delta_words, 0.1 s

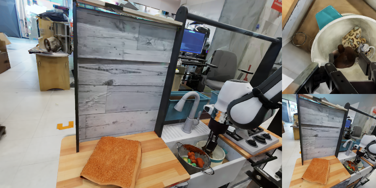R 393 442 509, 0 100 0, -51 0 -86, 49. Camera 514, 6 38 92, 99 -15 0

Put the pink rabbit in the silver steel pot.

R right 2 up 37 away 1 tipaway 0 open 1
